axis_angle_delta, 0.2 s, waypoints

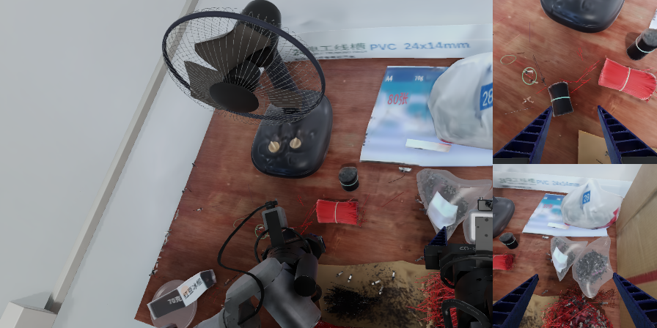R 435 -214 225, 79 14 -59, 18 -98 1, 103. L 389 135 84, 57 30 -77, 47 -88 1, 65. Camera 174 -180 984, 35 46 -82, 31 -88 -36

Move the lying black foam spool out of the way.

left position: -0.7 0.4 -0.4; rotation: 0.19 0.03 0.98 2.6; gripper: 7.0
